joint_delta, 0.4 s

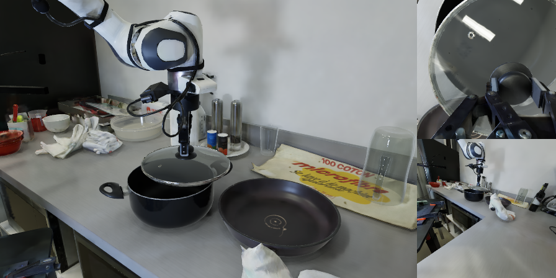R joints 15 14 3 -115 -1 128 42, 559 186 189, -3 1 -100, 39 92 0, 46. Camera 329 -525 499, 36 86 -35, 92 -39 0

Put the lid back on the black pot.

R521443507398487557560459
